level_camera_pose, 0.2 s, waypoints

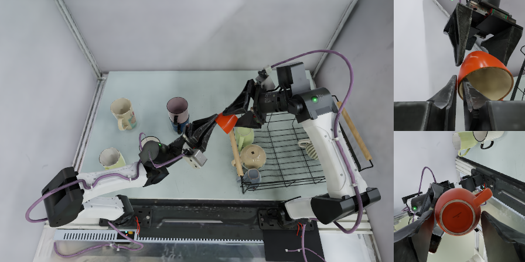R 87 592 397, -82 51 26, 51 85 -7, 56. L 36 587 384, 82 -48 32, 58 68 -45, 5. Camera 966, -3 86 51, 100 3 0
R522648349418551526551585493056 L509647346582452532558568455005

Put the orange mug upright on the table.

R522648349418551526551585493045 L509647346582452532558568455000
